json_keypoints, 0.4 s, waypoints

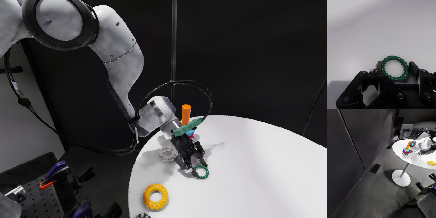R 591 -266 16, -1 -81 -58, -100 0 1, 62. Camera 186 -487 528, 60 64 -48, 72 -69 -1
{"arm": {"points": [592.6, -168.9, 85.6, 632.1, -266.5, 14.9, 550.2, -266.1, 16.1]}}

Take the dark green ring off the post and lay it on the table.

{"arm": {"points": [591.4, -170.9, 83.2, 646.1, -269.4, 15.4, 538.6, -270.3, 15.2]}}
